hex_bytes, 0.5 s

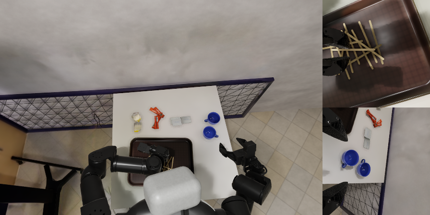R 358 1071 319, -22 59 78, 96 -1 28, 92. L -17 1257 234, 0 100 0, 40 0 92, 17. Camera 1316, -1 90 44, 100 1 0

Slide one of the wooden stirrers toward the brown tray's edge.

8008008008008008000007FC80788E80180476AD0F
